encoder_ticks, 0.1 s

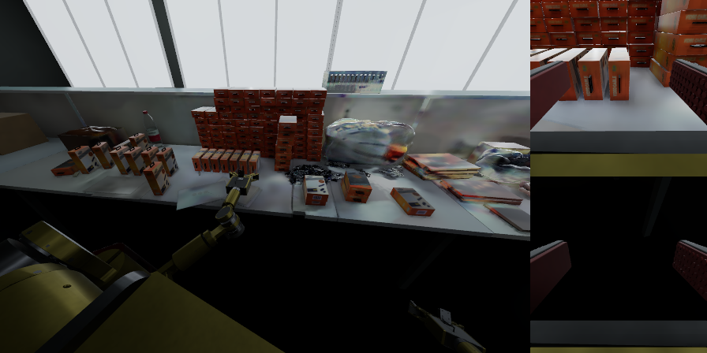R joints -102 90 -104 101 -19 -44 -158, 560 -431 -223, 74 -2 -67, -2 -100 0, 83. L joints -97 -89 118 -101 65 50 -64, 705 442 126, 95 29 -6, 30 -96 0, 82. Torso joints 54. Base. Head 25 33. Camera 50 25 587, 76 36 -55, 42 -91 -1
888,3072,861,3202,1828,1546,254,83,939,1038,3389,898,2791,2617,1318,82,54,0,0,2048,2333,2423

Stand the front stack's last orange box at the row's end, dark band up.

done
